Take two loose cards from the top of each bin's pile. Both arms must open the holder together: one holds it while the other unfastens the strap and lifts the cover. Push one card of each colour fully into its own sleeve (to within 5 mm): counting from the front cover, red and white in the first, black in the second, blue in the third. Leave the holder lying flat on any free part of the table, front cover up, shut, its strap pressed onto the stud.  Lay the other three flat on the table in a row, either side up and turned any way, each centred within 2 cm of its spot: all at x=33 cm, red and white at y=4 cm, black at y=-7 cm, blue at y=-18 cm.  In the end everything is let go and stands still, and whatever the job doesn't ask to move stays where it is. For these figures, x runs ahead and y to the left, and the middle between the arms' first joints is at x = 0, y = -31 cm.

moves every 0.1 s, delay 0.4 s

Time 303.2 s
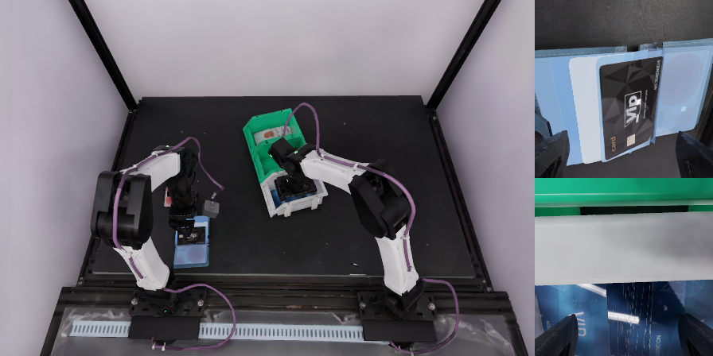C559 R512735377499599516597497526063 L435732347502594466507466406068

R493492506504499501500 L499510491495500499500
R494492506504499501500 L499510491495500499500
R495493506503500501500 L499510491496500499500
R498495505 L499509491496500499500
R499497504 L499506494
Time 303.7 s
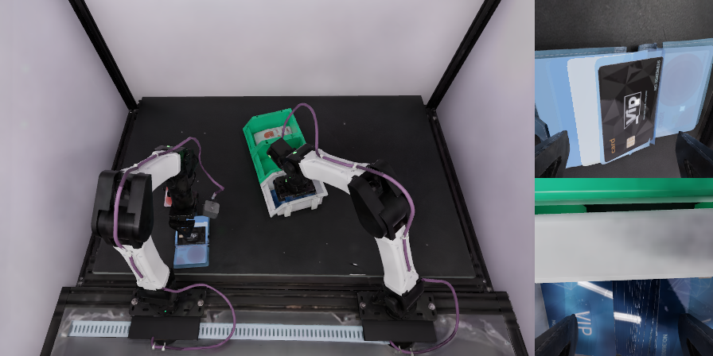C559 R511735377499599516597497526063 L435732346502594465507465407068

R501499502 L500503498
R502500501
R501500501
R501500501
hold
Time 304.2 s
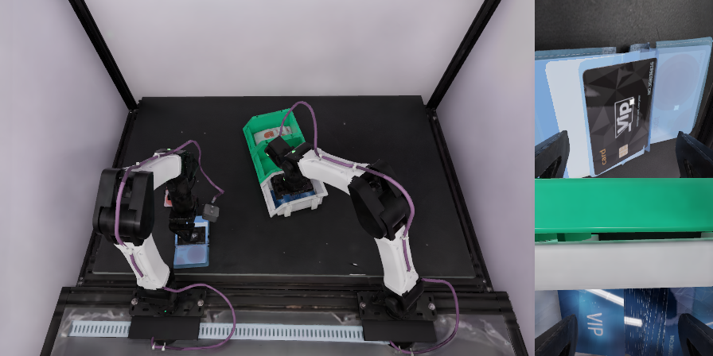C559 R509733378497598518596498526063 L435734344502592461507461408068

R501500501501500499512 L500499495
R500501501501500500512 L501499490
R500502500500500500508 L501499485
R499502499 L501499482
R500504498 L501498481
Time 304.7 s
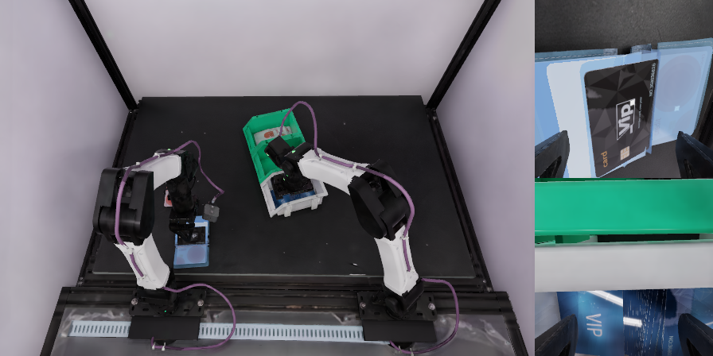C559 R510733379497598518597498526065 L435735344503592461507461408068

R500505498 L502497482
R500506498 L503493480
R501507497 L503488479
R501508497 L504484477
R502509496 L505482475
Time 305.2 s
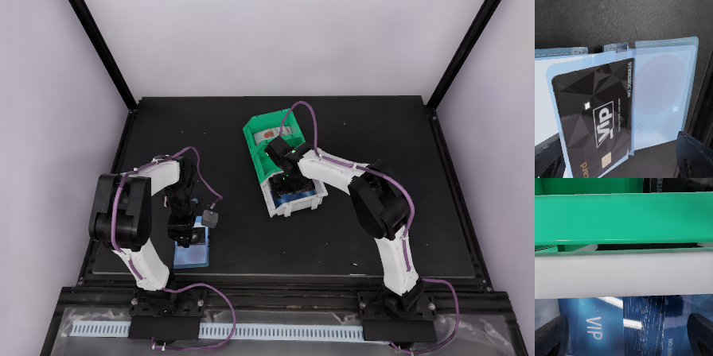C559 R509733379497598519597498526075 L434735339503592461507461408068

R502509496 L504486468
R503509495 L504491464
R503509495 L503499464497499501500
R503510494498499498500 L503504466
R503510494498499498500 L502494484499499501519
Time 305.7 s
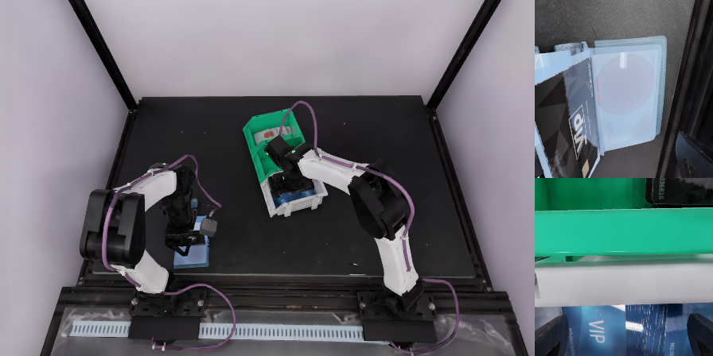C559 R509733380496598520597498526075 L435732332503593463506463407068

R503509495498499498500 L502482503502499501519
R502506496 L501473523507499501512
R501503498 L500468533511499501500
L500474526510499502500
L497476522509499503500
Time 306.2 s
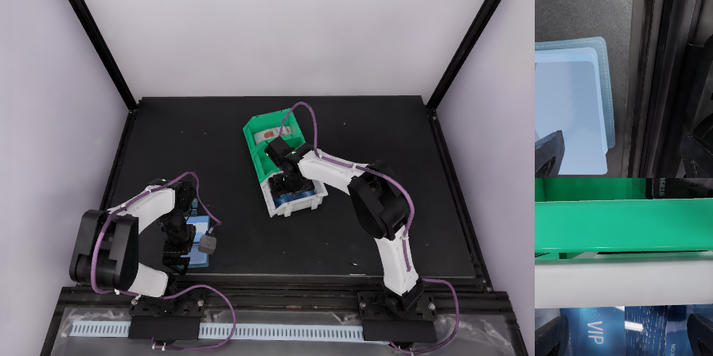C559 R509734379497598520597498526075 L435732320503592461505461408080

L495478519508499503500
L495477523509499503500
L495481519508499504500
L494483516508499504500
L494484514507500504500
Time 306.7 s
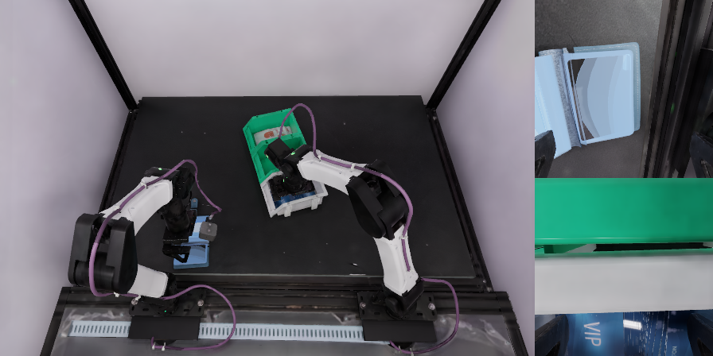C559 R509735379498598519597497526075 L437726329505595470505470405086

L494483515508499504500
L495483516508499503500
L495484515507499503500
L495484515507499503500
L495484515507500504500
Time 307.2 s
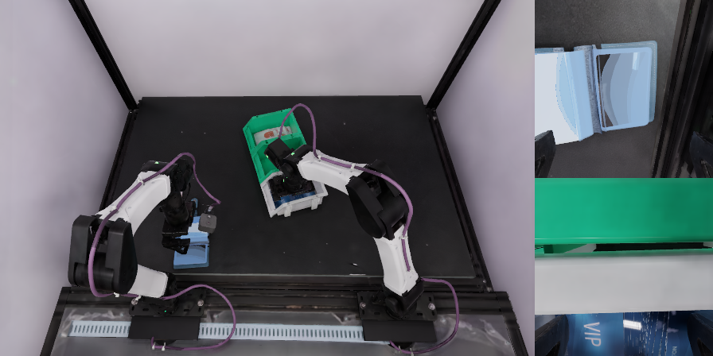C559 R509735379498598519597497526075 L436722334504597476505475403086

L494485513507500504500
L494487510505500504500
L495489508505500503500
L495489507504499503500
L495489507504499503500
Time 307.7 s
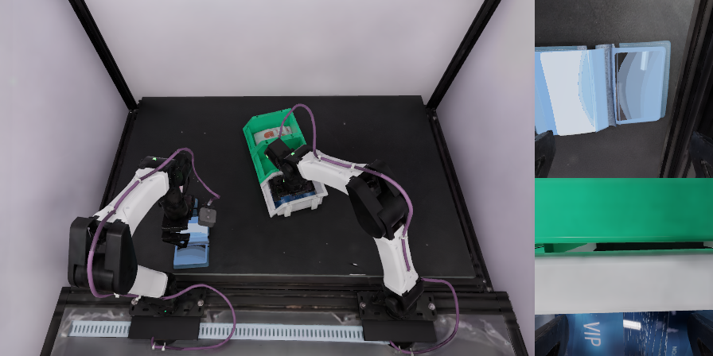C559 R509735379498598519596497526075 L436720338504598481506480402086

L495489507504500503500
L496491506504500502500
L497494503503500502500
L498498501
hold
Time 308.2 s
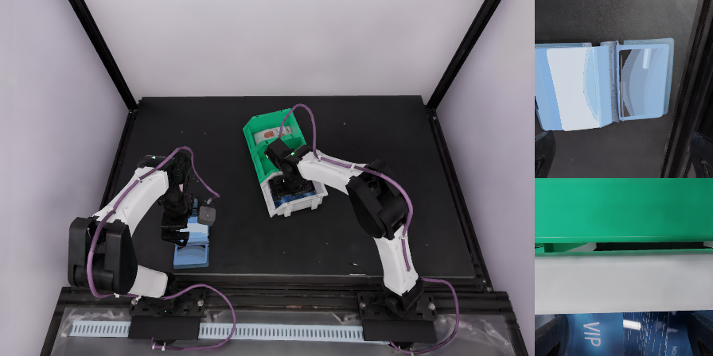C559 R509735379498598519596497526075 L436719339503598482506482402086

hold
hold
hold
hold
hold
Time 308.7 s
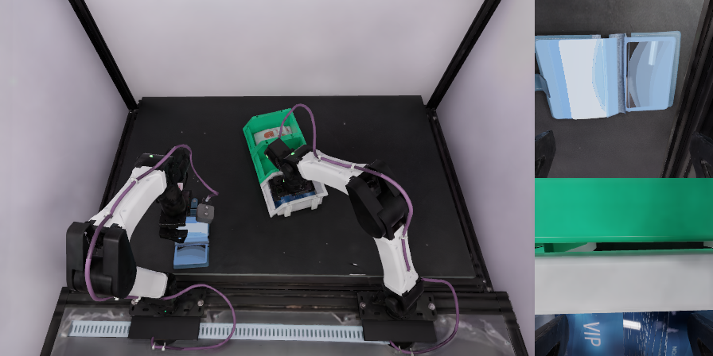C559 R509735379498598519596497526075 L435717340501599485506485401086

hold
R500499500
R500499500499501500490
R500499500500501500490
R499499500500500500484
R497498501500500501490
R497498500499500502485
R496498500499500502491
R495498500499500502494
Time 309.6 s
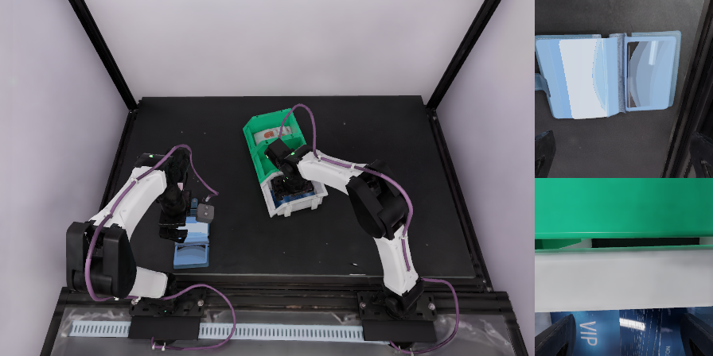C559 R510735379499598519596496526064 L435717340501599485506485401086

R495498500
R495498501
R494498501500500503500
R494498501500500503500
R494498501
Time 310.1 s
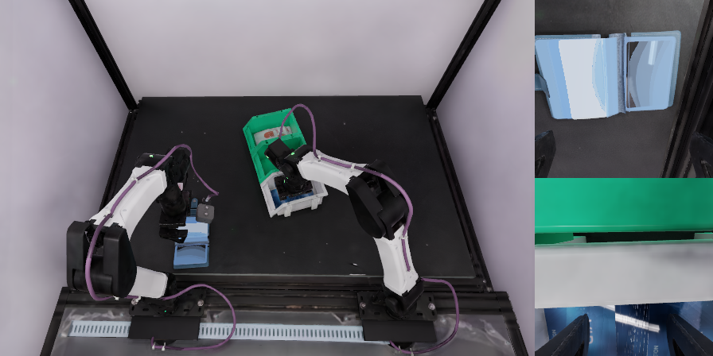C559 R511735379500598519596494526048 L435717340501599485506485401086

R495498500
R495498500
R496499501
R497499501
R499499502
R500499502
R500499502
R500499502
R500499502
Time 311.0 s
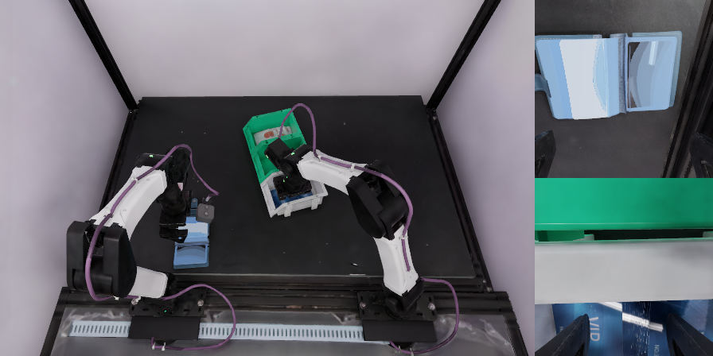C559 R510735378498598518596497526048 L435717340501599485506485401086

R500499502
R500499502
R500499502
R500499502
R500499502
R500499502
R500499502
R500499502
hold
R500499502
hold
hold
R500499502501500500493
R500499501501500500493
R500500501500500500495
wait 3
R500500500500500500492
R501500500500500500492
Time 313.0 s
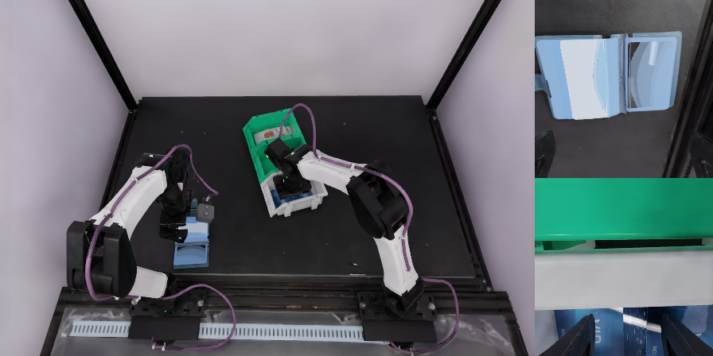C559 R510735379498598519597497526041 L435717341501599485506485401086

R501500499500500500495
hold
hold
hold
hold
hold
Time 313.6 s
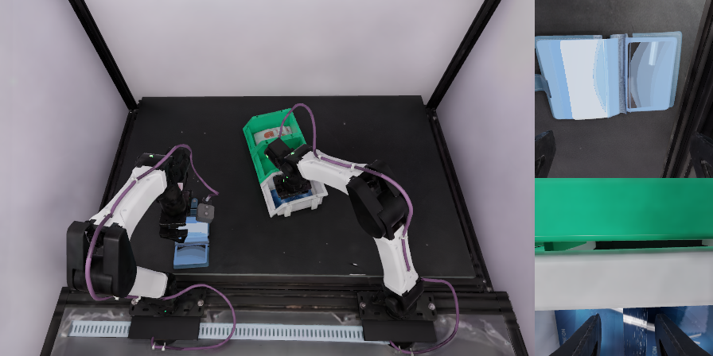C559 R509735379498598519597497526033 L435717341501599485506485401086

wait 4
R501497499
R502494499
R507494501500500498540
R511495502500500496540
R515495503501501494528
R517495504501500493500
R518495504502500493500
R518496505502500493500
R519496505502500493500
R520496505501500493500
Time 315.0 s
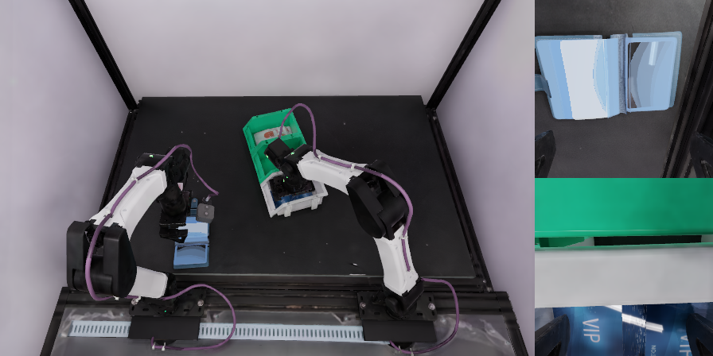C559 R510735379499598519597496526075 L435717341501599485506485401086

R520496504501500493500
R518497503501500494500
R515497502501500495500
R512497501500500495500
R511496501500500496500
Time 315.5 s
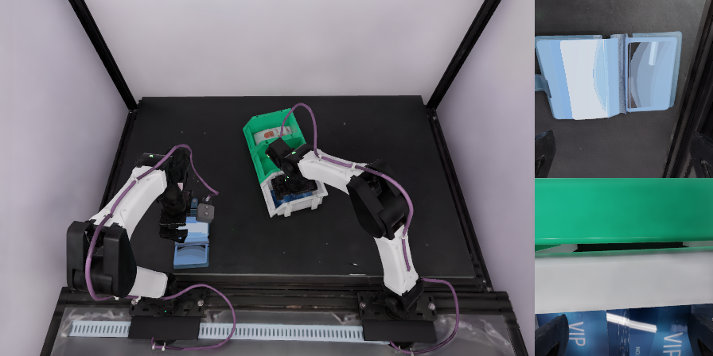C559 R513735380503598521596492525075 L435717341501599485506485401086

R511495501500500496500
R510495502501500497500
R509495502
R506495502
R503496501
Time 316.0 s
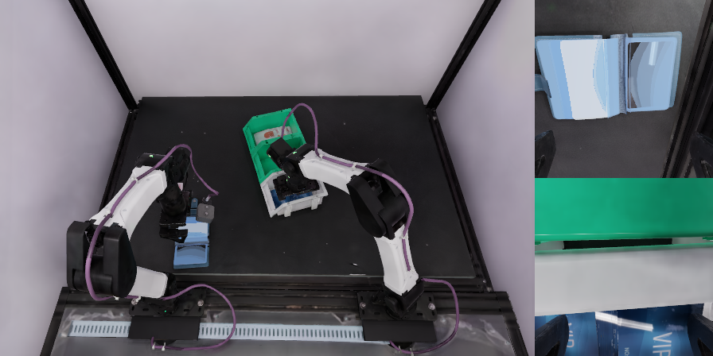C559 R514735380505598520596490525075 L435717341501599485506485401086

R501496500
R499497499
hold
hold
R500502499
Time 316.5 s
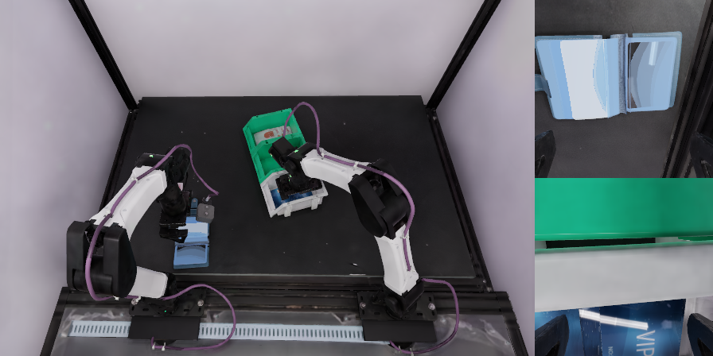C559 R517734381508597521596487525075 L435717341501599485506485401086

R500502499
hold
hold
hold
R499503500
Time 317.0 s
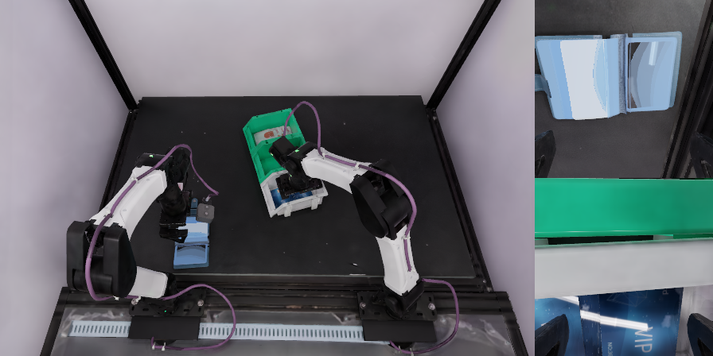C559 R517734381508597521596487525075 L435717341501599485506485401086

R500505500
R500506501
R499506502
R497505503
R497505504
R497505503
R497504503
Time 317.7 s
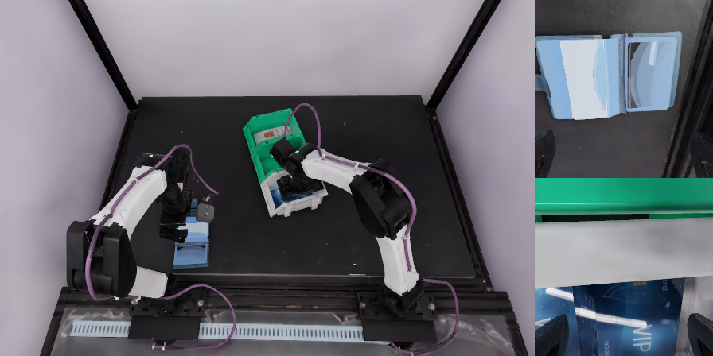C559 R518735380508598520596486525075 L435717341501599485506485401086

R498504503
R498504503
R498504503
R498504503
R499504501
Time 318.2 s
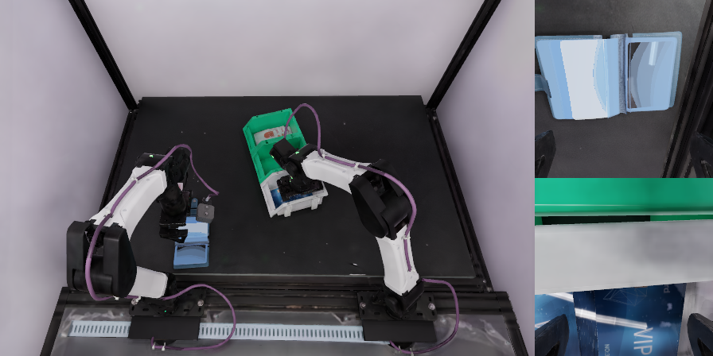C559 R518735380508597521596487525075 L435717341501599485506485401086

R500504500
R500504500
R500504499
R500503499
R501503499
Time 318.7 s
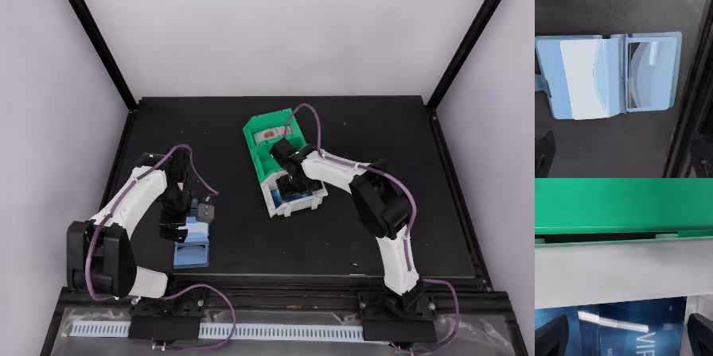C559 R517735381507597522596487525075 L435717341501599485506485401086

R501503499
R500503499
R500503499
R500502500
hold
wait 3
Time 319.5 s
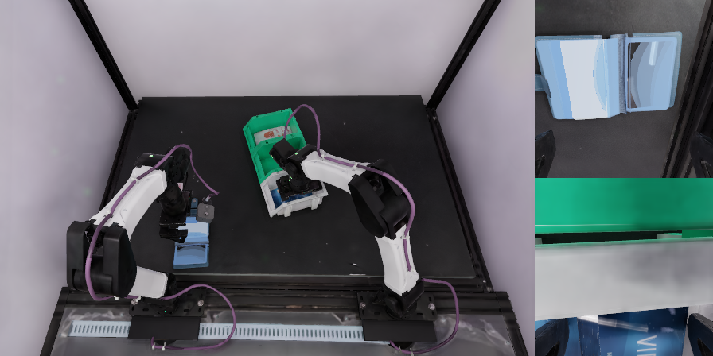C559 R517736380507597522596487525075 L435717341501599485506485401086

R500498500
R500497500
R500497500
R500497500
R500497500
R500497500
R500497500
R500497500
R500497500
R499498500
R499497500
R499497501
R499497501
R498498501
R498497502
R498497502
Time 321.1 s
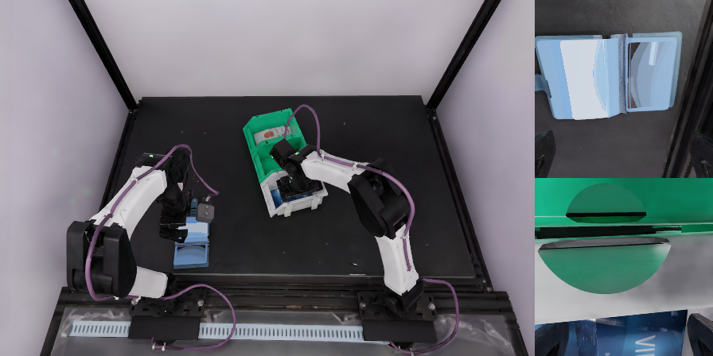C559 R517736380508597521596487525075 L435717341501599485506485401087

R499498501
hold
hold
hold
R500500500500500500492
R500500500500500500492
R500500500500500500495
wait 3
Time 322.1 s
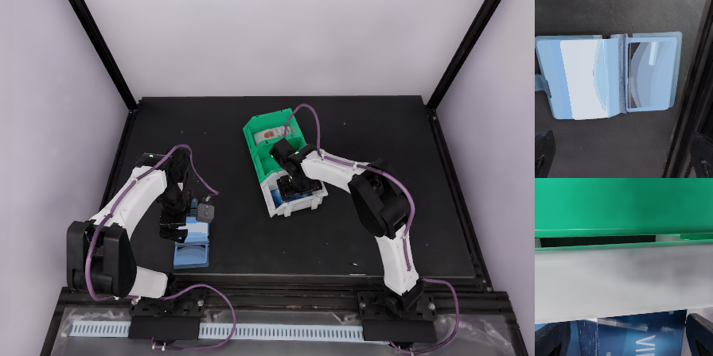C559 R517736381508597521596487525071 L435717341501599485506485401087

R500500500500500500493
R500500500500500500493
R500500500500500500495
hold
hold
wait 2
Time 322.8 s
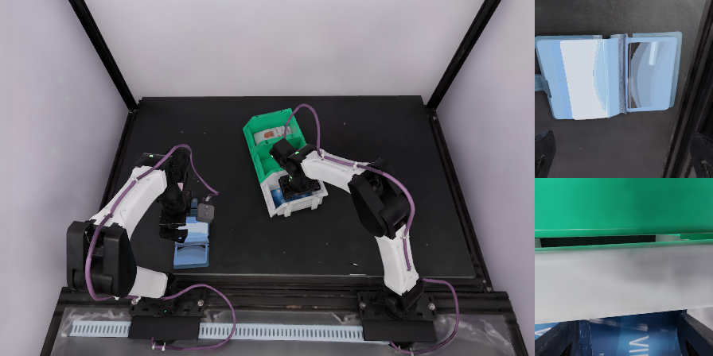C559 R517736381508597521596487525062 L435717341501599485506485401087

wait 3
R500499500499500501500
R500499500499499503500
R500498500499499504500
R501497500499499505500
R500497500499499505500
R499497499499499506500
R499498499499499506500
R499499498499499506500
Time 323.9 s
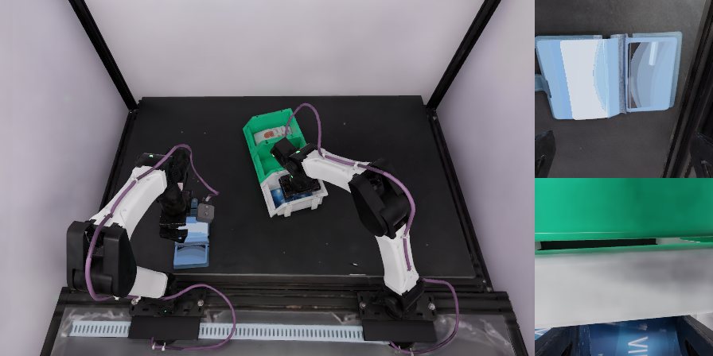C559 R517736381506598520596489525061 L435717341501599485506485401087

R499500498500499505500
R499500499500499504500
hold
hold
hold
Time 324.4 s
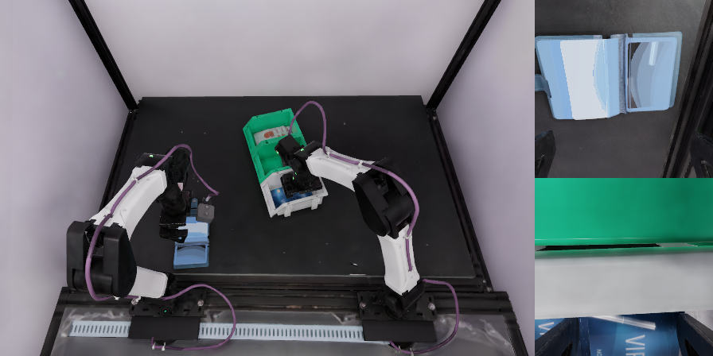C559 R517735381501598518597495526061 L435717341501599485506485401087

hold
hold
hold
hold
hold
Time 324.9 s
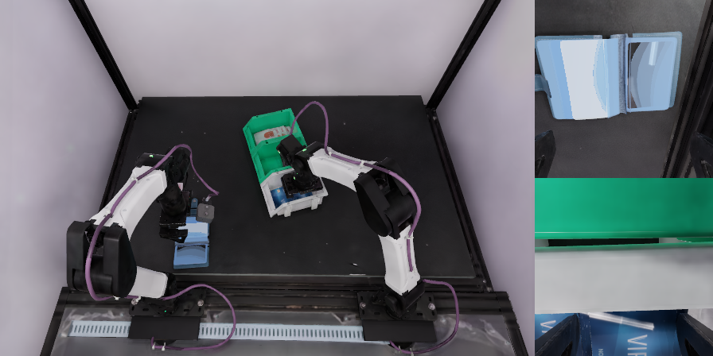C559 R517735380498598518596497526061 L435717341501599485506485401087

hold
R501502499501501498500
R501502500501501497500
R501502500501501497495
R500501500501500498495
R501501501501501498495
R501501501501501498495
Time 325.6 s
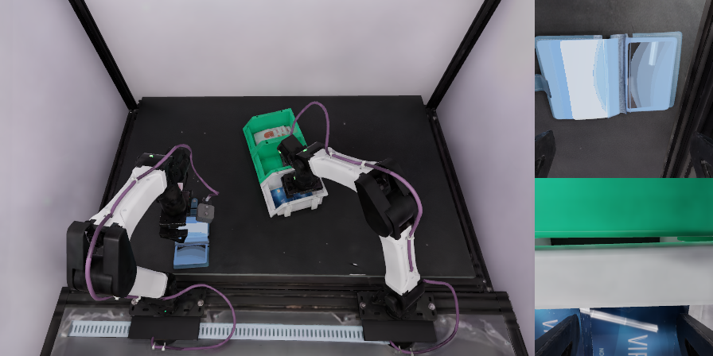C559 R517735381497598518596498526061 L435717341501599485506485401087

R502501501501501498495
R501501501500501498495
R501501500500501498495
R500501500500501499495
R499501499500500499495
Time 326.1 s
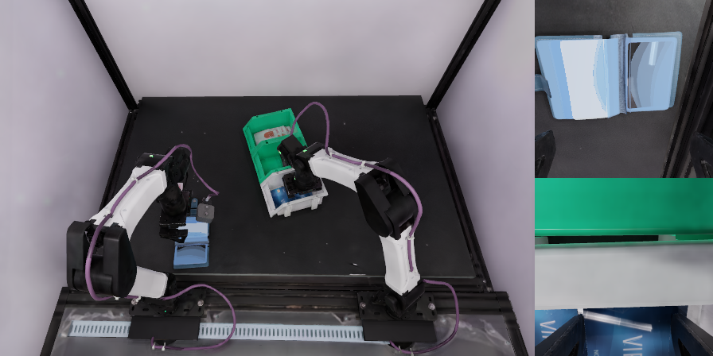C559 R517735381498598518596497526054 L435717341501599485506485401087

R499497499499500500509
R498493498
R497485497
R496477498
R496469497
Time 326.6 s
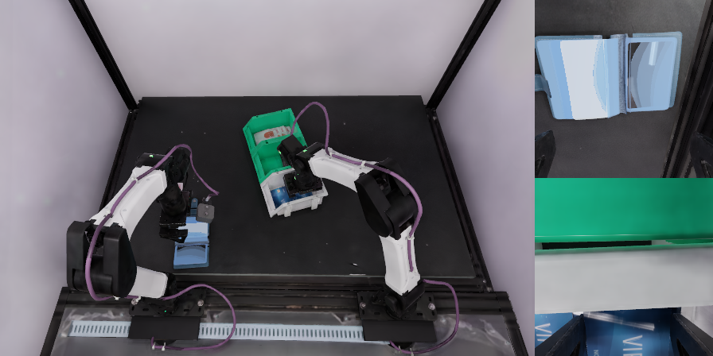C559 R518735381500598520597495525053 L435717341501599485506485401087

R496464496
R497469496
R498477496
R499487496
R499493496
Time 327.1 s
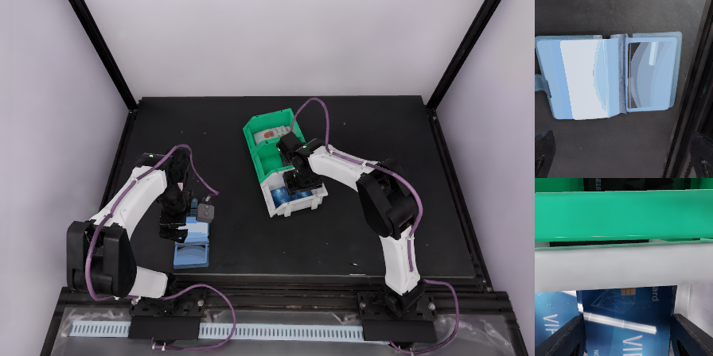C559 R518731381501598518597495525053 L435717341501599485506485401087

R498493497
R497493498
R497493499
R497493500
R498494501
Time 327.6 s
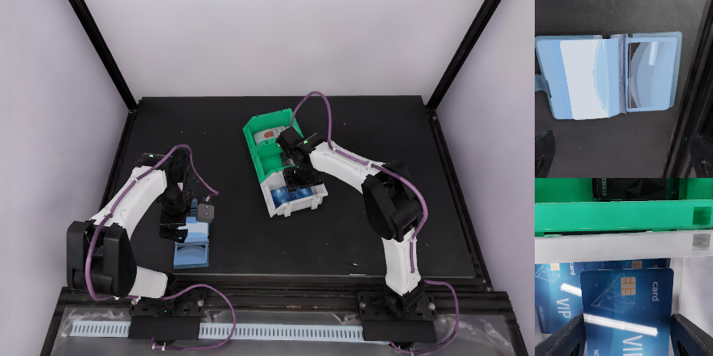C559 R518726380501598518597495525053 L435717341501599485506485401087

R498496501
hold
hold
R500502500
R500503499
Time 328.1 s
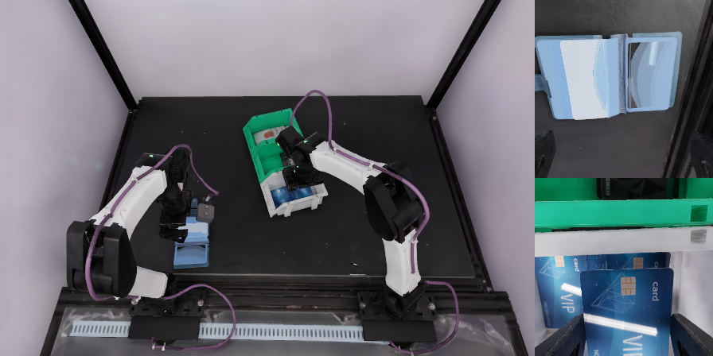C559 R517725380500598519597495525053 L435717341501599485506485401087

R500502499
R500502500
R500502500
R500502500
R500502500
R500502500
R500502500
R500502500
R500502500
R500502500
hold
R503495496499500499500
R505488492497500498500
R504478494 L508496501497493496500
R500468499499500500500 L516492502495487492500
R496465500503498504500 L523488503493482488500
R494466500505496507500 L527485503492479486500
R495470493508492511500 L529484500491478484500
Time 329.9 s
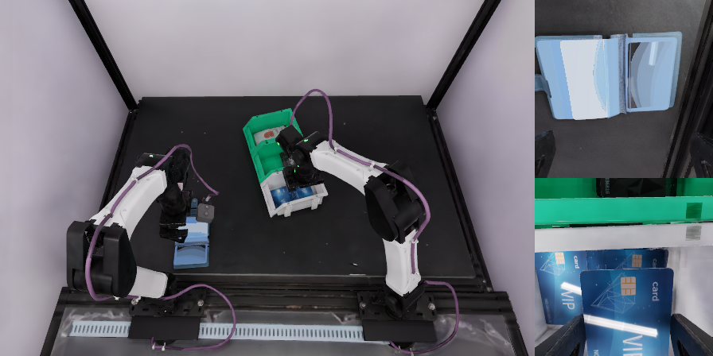C559 R518723380501598518597495525053 L435717341501599485506485401087

R494470490511489514500 L529483499490477484500
R496474486513486515500 L529482499489477483500
R495477487514484516500 L529481499488477482500
R492479490515483517500 L529480500487477482500
R489479493515483519500 L529479499487477481500
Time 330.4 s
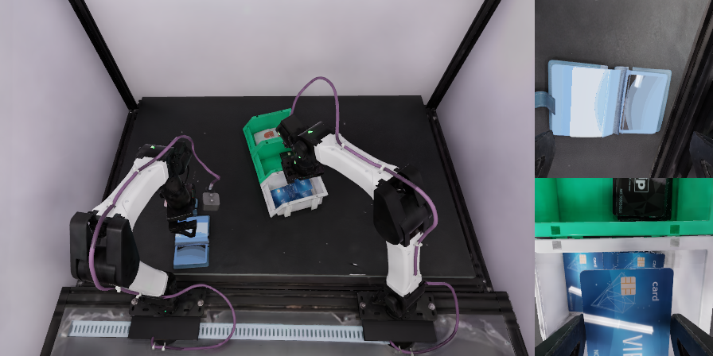C559 R516712380494597522596500528053 L443714343517597481522478405087

R487478495516483520500 L529478499486478481500
R486476495517483521500 L529477499486478480500
R487475496517483521500 L529476500485479480500
R487474496518483521500 L529475500485479480500
R486473495518483521500 L529473500485480480500
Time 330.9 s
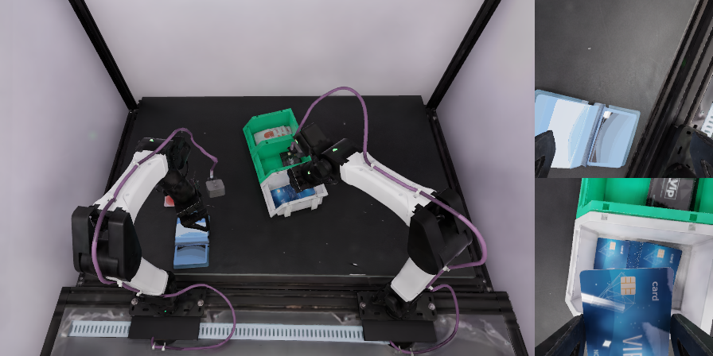C559 R515704372473591532589511544053 L453708343539589477538462416087

R486473494518483521500 L529472500485480479500
R487472493518483522500 L528471500484481479500
R487471493519482522500 L528470499484481478500
R487470492519482522500 L528470498483482478500
R487469491520482522500 L528470496483482478500
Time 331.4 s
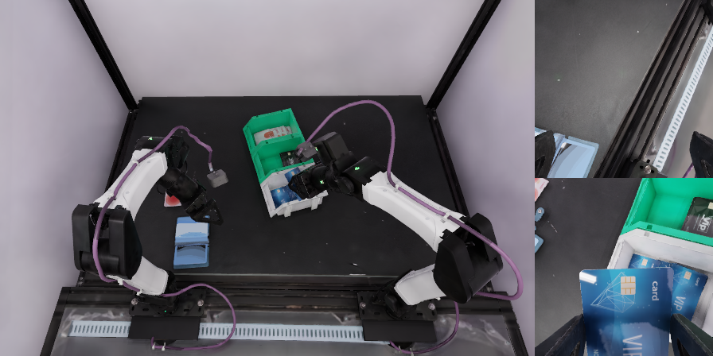C559 R513697367448577538577522560053 L462701343560576475545442433087

R487469490520482522500 L528470494483483478500
R488469488520482522500 L528470494483484477500
R489467488520482522500 L529468494484485477500
R490466487520482522500 L528468494483486477500
R491466486521482522500 L528468494483487477500
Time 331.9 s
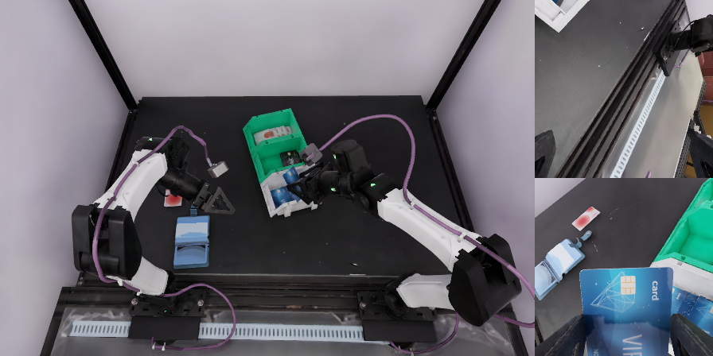C559 R510690363427556538560527575053 L471693344578558477544422455087

R491466484521482522500 L527467495483487476500
R492466483521482522500 L526466495483488476500
R493465482521482522500 L525464496483489476500
R495466482520482522500 L525460497483490476500
R496470482519483522500 L526458496481490476500
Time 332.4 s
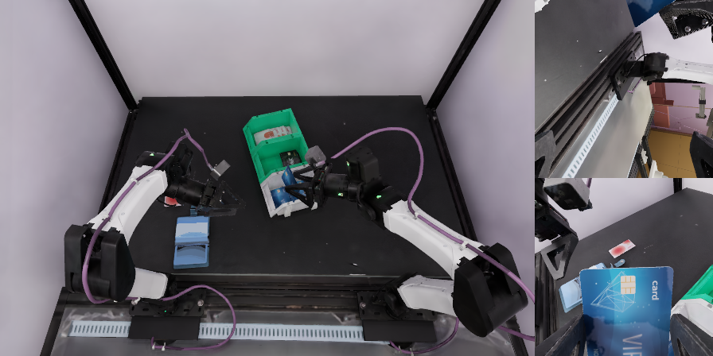C559 R507682358410532531540525588053 L480685340592537483533408480087

R497473482518483521500 L528456492480490475500
R498474481518484521500 L529452487479489474500
R501477485515488516500 L532454489484490477500
R503483487511492511500 L534458492488490480500
R505489490508496506500 L526462498493491483500
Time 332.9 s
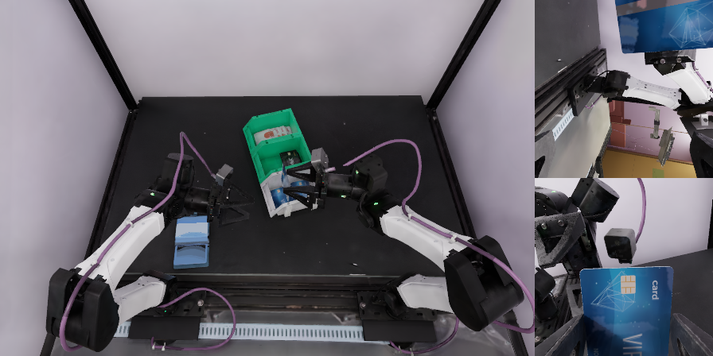C559 R504672353401504517517514598053 L487679339598518492518402502087

R505496494505498503500 L521469505498491487500
R504502497 L515478512501491491500
R504504499 L515487511502493494500
R503504500 L512488507503495495500
R502504501 L510485507505495495500
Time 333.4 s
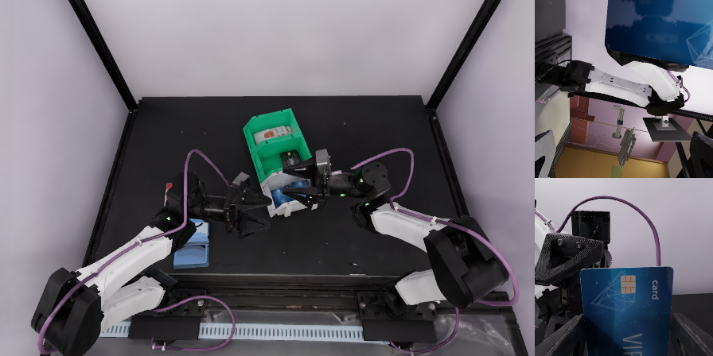C559 R503666349401488504503503600053 L498672333600503492504402521087

R501503502 L508482507507495494500
R500503502 L510481506507496494500
R500503502 L510481506507496494500
R500502501 L510480506508496494500
L510479506508496494500
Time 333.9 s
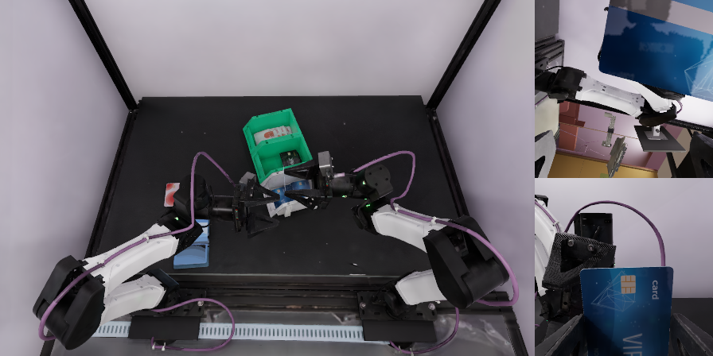C559 R504665348401487502502501600053 L503672334600501496502403526087

L507479507508496494500
L504480507508496494500
L502480506508496494500
L501481505508496494500
L501481505508497494500
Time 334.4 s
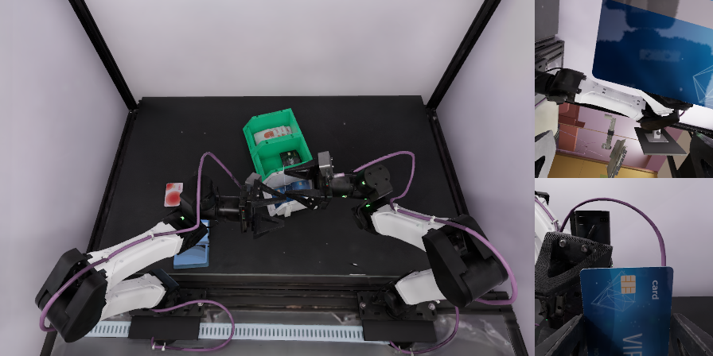C559 R504666348401487503502501600053 L506672334600502496503403526087

L501481504508497494500
L501482504507498494500
L501486502506498495500
L500492501504499497500
L500497500
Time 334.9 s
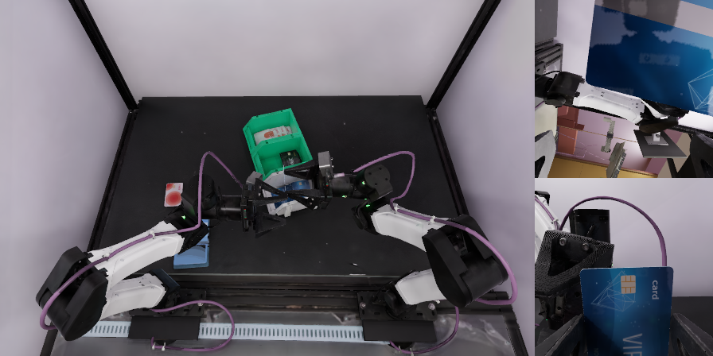C559 R504666348401487503503501600053 L507671335600501498502403525087

hold
hold
hold
hold
L500501504500498500500
